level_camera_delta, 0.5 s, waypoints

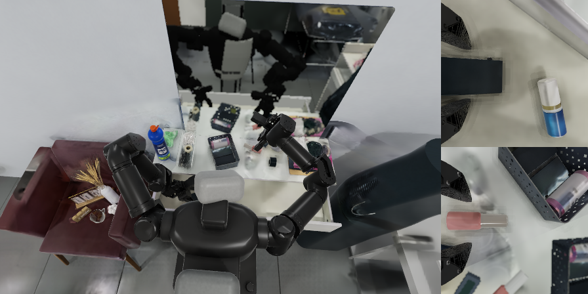R 214 1070 719, -31 94 14, 41 0 91, 64. L -122 1255 482, 47 87 17, 33 1 -94, 74. Camera 1129, 1 84 55, 100 -1 0

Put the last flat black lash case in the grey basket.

R501500500501501500499 L500499498499500500471
